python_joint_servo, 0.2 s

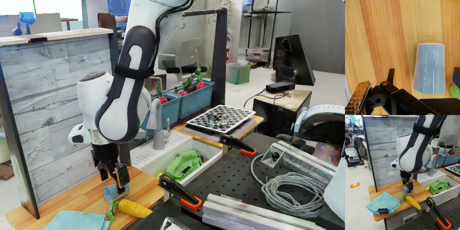R joints 7 59 3 -102 -24 159 -54, 587 112 38, 1 -9 -100, -100 8 -2, 80. Camera -7 520 554, 61 -69 -38, -75 -66 0
arm.servo_j([0.124, 1.025, 0.054, -1.774, -0.416, 2.778, -0.947])
arm.gripper.move(0.080)

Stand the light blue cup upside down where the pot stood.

arm.servo_j([0.349, 1.092, -0.099, -1.668, -0.462, 2.576, -0.771])
